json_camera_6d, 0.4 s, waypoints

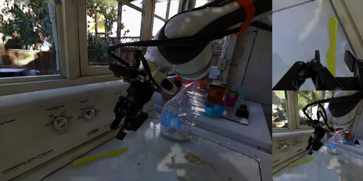R -56 120 389, -50 87 -1, -49 -27 83, 51. Camera 313, 7 -96 -26
{"arm": {"position": [-0.056, 0.120, 0.389], "rotation": [-0.718, -0.415, -0.559, -0.489, -0.271, 0.829], "gripper": 0.051}}

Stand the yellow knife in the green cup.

{"arm": {"position": [-0.068, 0.127, 0.400], "rotation": [-0.738, -0.433, -0.518, -0.444, -0.267, 0.855], "gripper": 0.051}}
